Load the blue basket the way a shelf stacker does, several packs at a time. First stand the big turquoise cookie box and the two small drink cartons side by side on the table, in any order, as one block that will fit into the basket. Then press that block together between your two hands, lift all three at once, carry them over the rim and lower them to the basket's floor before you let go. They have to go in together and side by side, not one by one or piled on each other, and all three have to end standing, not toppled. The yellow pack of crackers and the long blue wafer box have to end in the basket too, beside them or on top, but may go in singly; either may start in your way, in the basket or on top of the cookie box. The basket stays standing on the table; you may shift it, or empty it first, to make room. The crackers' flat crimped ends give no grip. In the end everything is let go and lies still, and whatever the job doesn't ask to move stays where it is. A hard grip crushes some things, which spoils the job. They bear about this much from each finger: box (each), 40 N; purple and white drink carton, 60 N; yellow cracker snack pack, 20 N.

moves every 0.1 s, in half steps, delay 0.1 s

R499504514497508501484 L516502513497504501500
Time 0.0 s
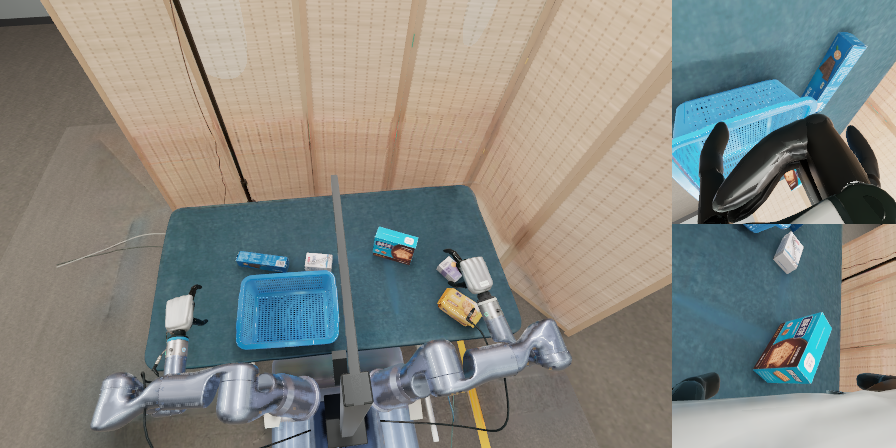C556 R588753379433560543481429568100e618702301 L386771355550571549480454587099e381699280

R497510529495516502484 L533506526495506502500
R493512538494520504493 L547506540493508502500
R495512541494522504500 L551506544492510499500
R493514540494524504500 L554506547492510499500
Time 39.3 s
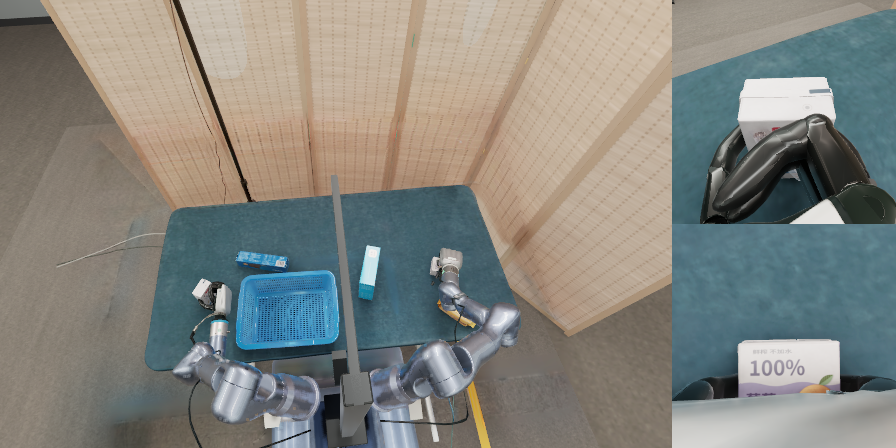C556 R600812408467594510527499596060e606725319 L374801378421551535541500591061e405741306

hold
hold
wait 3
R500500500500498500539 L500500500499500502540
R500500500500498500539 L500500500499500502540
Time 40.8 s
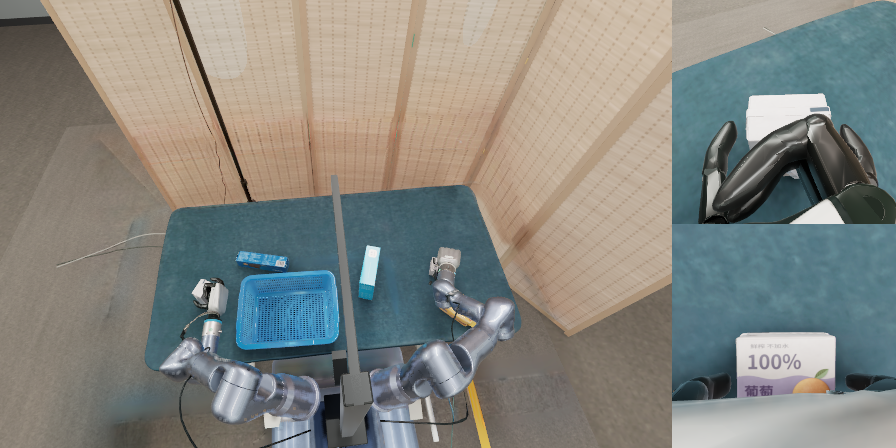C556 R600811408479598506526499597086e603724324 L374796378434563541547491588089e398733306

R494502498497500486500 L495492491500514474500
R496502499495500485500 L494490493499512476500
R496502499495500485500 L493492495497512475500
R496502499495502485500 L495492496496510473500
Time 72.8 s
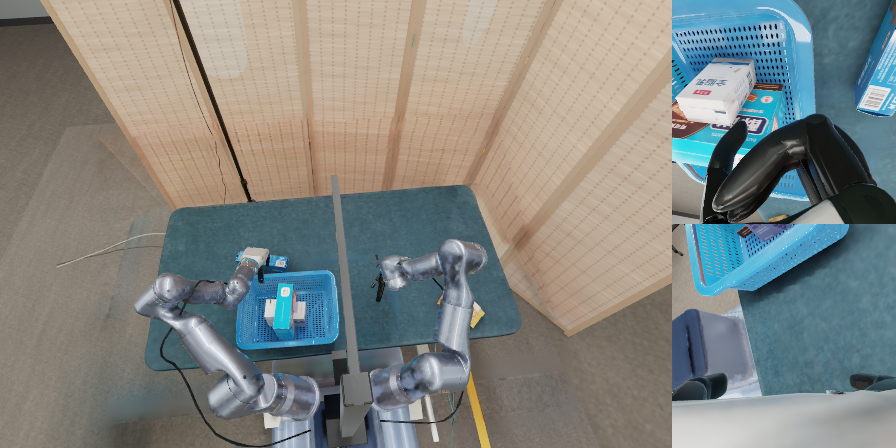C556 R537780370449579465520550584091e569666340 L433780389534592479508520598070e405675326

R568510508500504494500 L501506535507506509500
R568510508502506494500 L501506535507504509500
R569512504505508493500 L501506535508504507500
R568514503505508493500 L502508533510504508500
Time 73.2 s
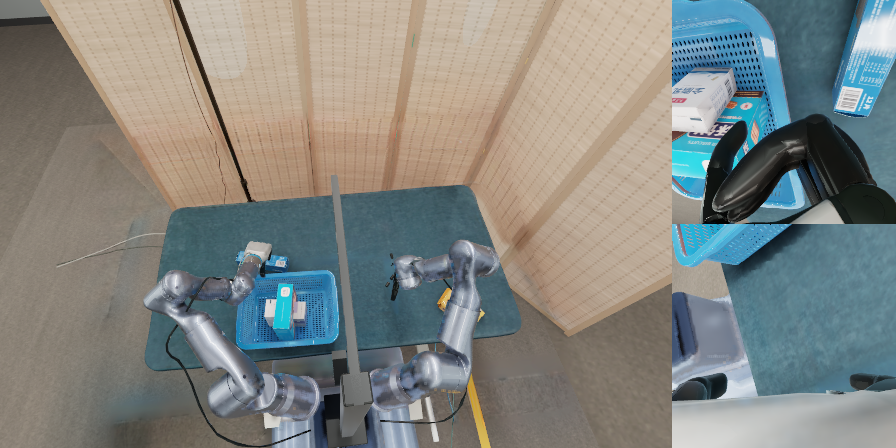C556 R550782372451581469525548584091e575666339 L433781396529594483510515598070e407678329

R571514500506508491500 L502508533510504508500
R569514499508508490500 L502508533508506507500
R570518498511508489500 L499508534508506507500
R568520497511508489500e534528501 L500512532510504508500
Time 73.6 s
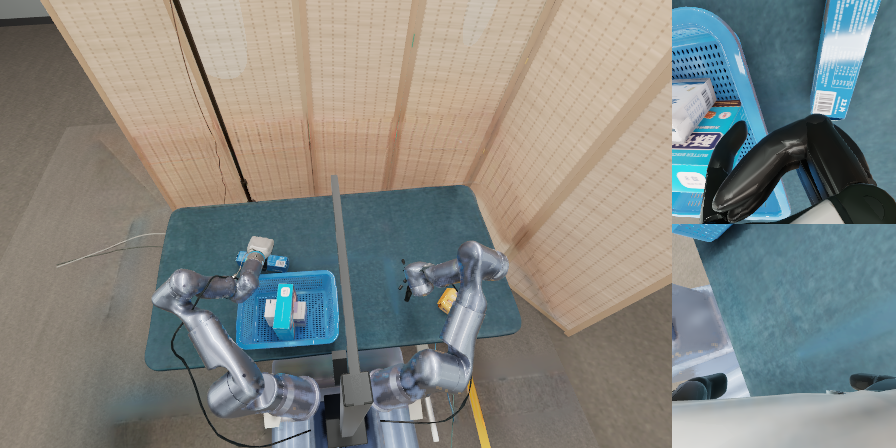C556 R563785372454586477533541585091e581669338 L433783402523596488512510599070e409683332

R568522490511508489500 L503514529510504508500
R566520492513510490500 L502516529508504507500
R566522490511508487500 L500518528506504507500
R566522490511508487500 L499522525506502507500
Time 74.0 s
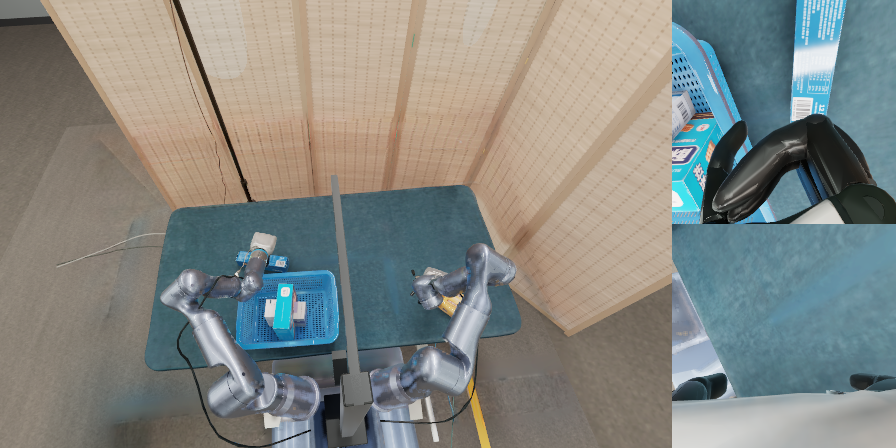C556 R577788371460591488542530586091e586675338 L433786408518598493514504599070e411689335

R565524489511510487500 L500524522506502507500
R566524490511510487500 L499526519506502507500
R564522491513510490500 L499530514
R566522490513510490500 L497534507
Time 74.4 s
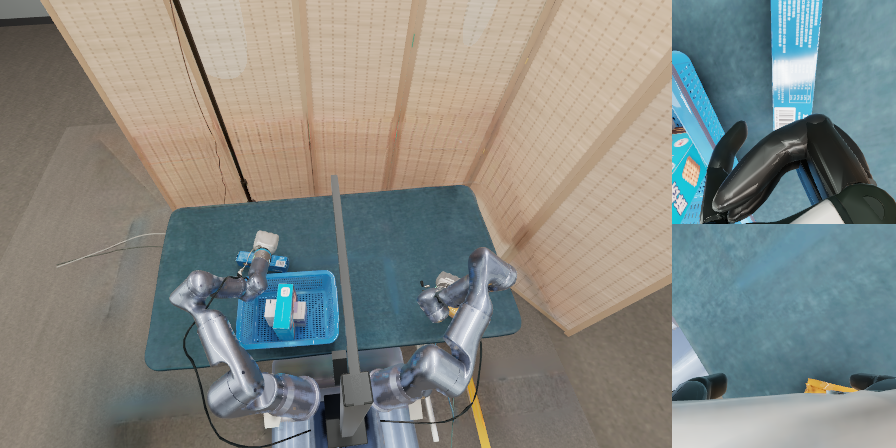C556 R590793370466594499550519585091e591684339 L433790412515599497515501599070e413695336

R566522490511510487500 L498534506502502501500
R559522491511508489500 L499530504
R537514493507506494500 L499522502
R533512494506504496500 L500514500
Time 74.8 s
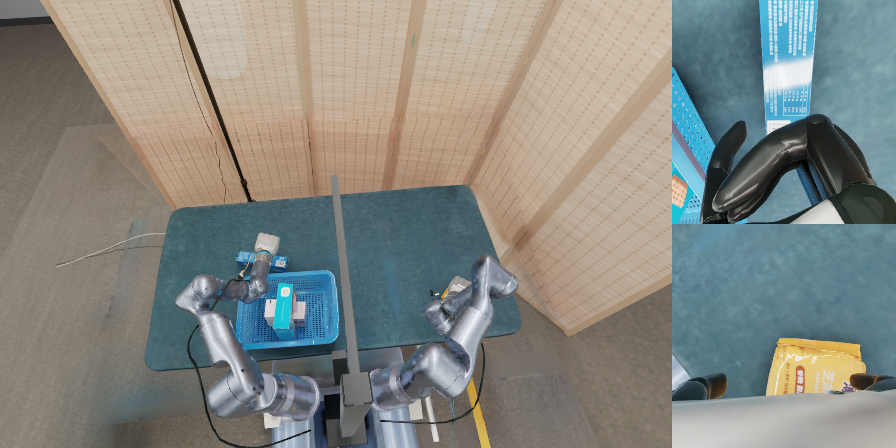C556 R601796368473596508556509582091e595692338 L433796414514599497516500599070e413700337

R531510497507504494500 L498512499
R533512494505506493500 L498510499
R523510496504504495500 L498508499
R519508497 L501508498
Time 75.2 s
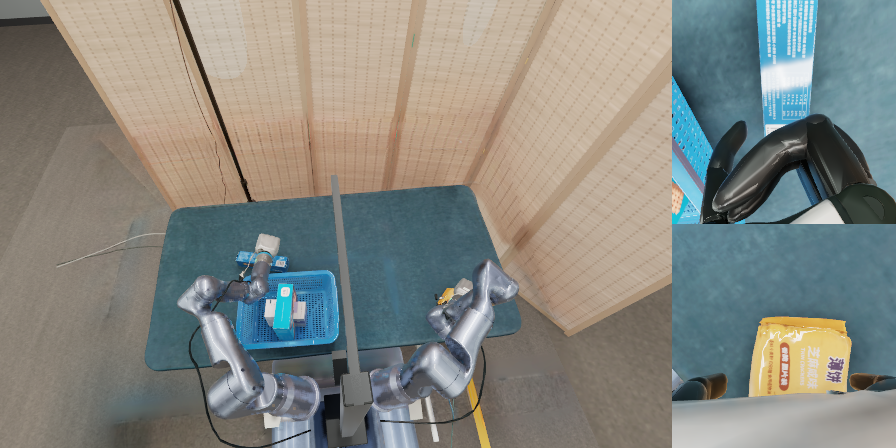C556 R607798368477596513559503581091e597696337 L433797414514599498516500599070e414702337

R514506497503502499500 L499510497
R514506497504502500500 L498510499
R515508495503502497500 L498510499
R515508495501504496500 L501510498
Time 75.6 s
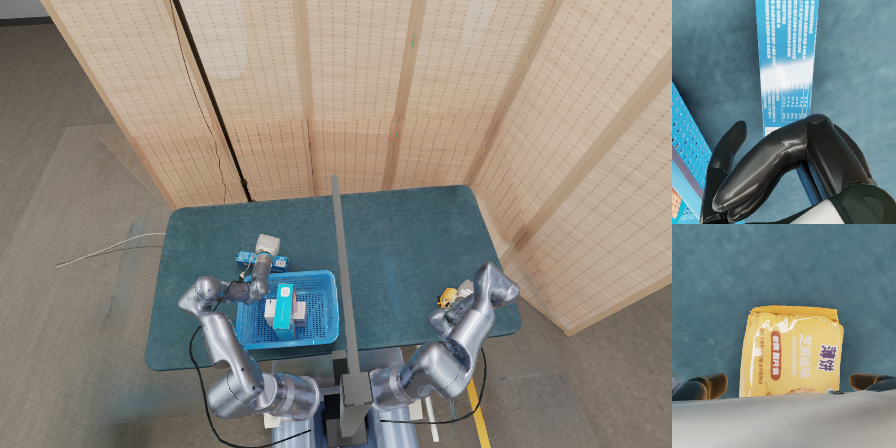C556 R610799367478596515560501580091e598698337 L433798414514599498516500599070e414703337

R512506498 L499510497
R507504498 L498506499
L498504499
hold
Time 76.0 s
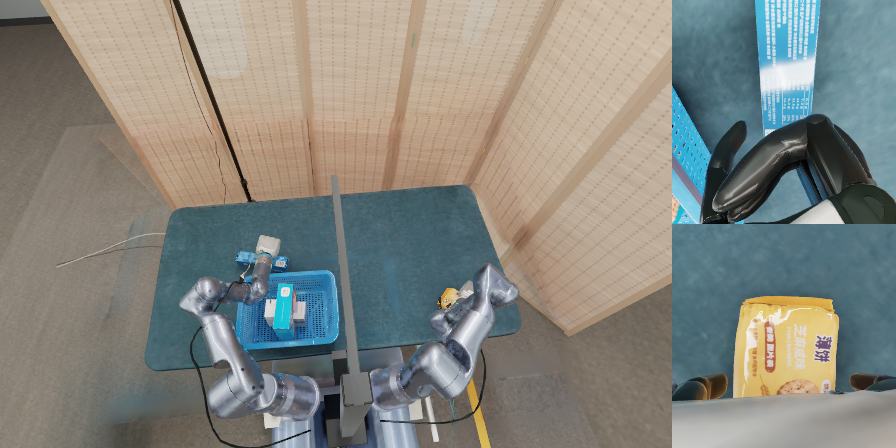C556 R611799367479597516561500580091e598699337 L433799414514599497516500599070e414704337

hold
R501506498 L498508499
R501512498 L498514499
R501516498 L501516498
R500516500 L501516498
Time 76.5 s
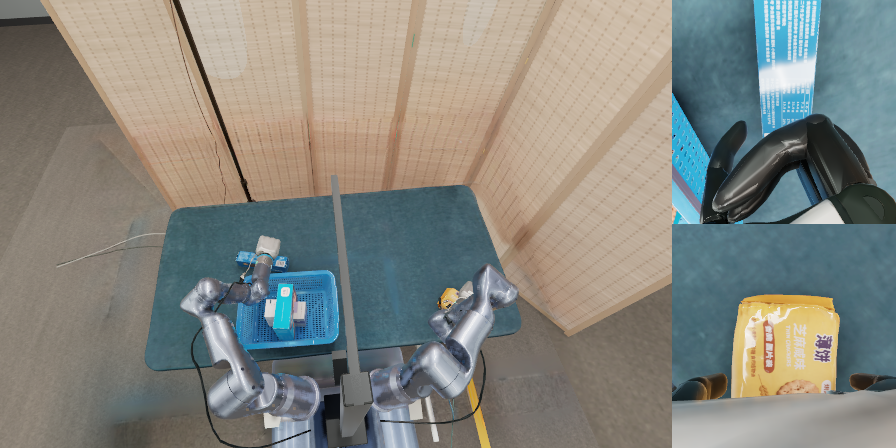C556 R611801367480597516561500579091e598701337 L433801414514599497516500599070e414706337

R498516499 L500516500
R498516499 L498516499
R499516497 L500516500
R501512498 L498514499
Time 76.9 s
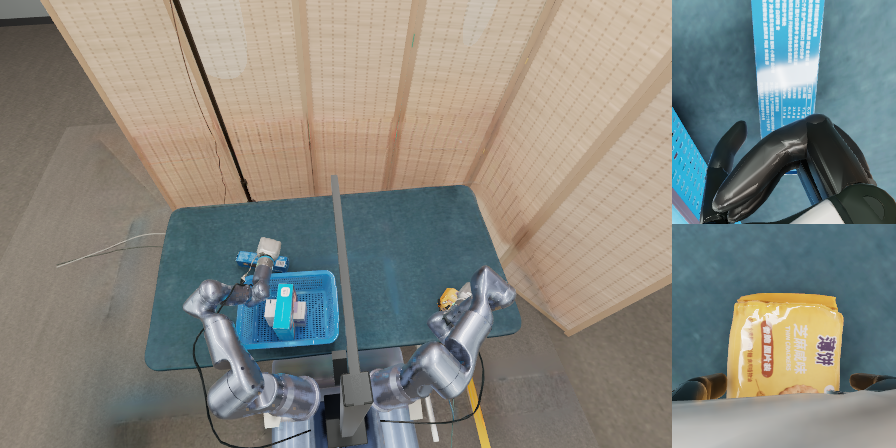C556 R611804367479597516561500579091e597704337 L433804414514599497516500599070e415709337

R501514498 L499514497
R500514500 L499514497
R499516497 L500516500
R498516499 L500516500
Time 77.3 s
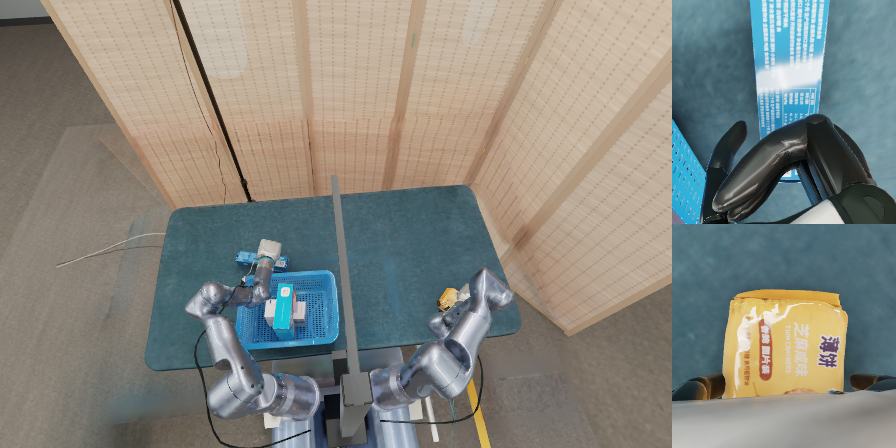C556 R611806367479597516561500579092e597706337 L433807414514599497516500599070e415711336

R499518497 L500516500
R498516499 L498516499
R499516497 L498516499
R498512499 L499512497
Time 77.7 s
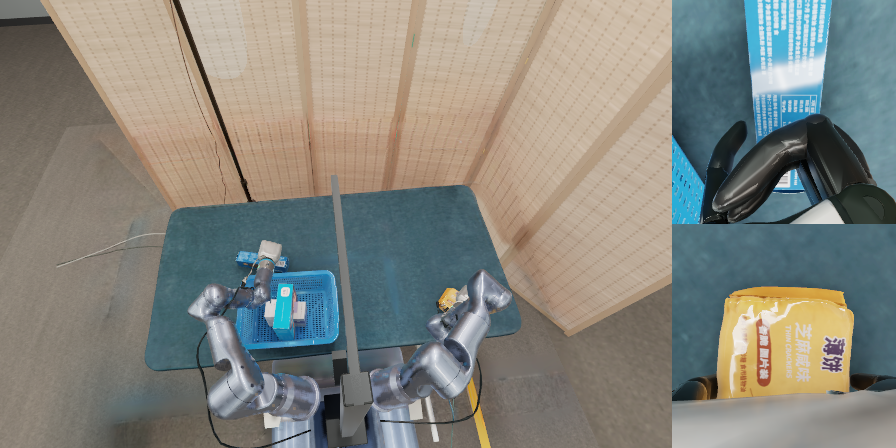C556 R611809367480597516561500579092e597709337 L433810414514599497516500599070e416714336

R499508497 L501506498
hold
hold
hold
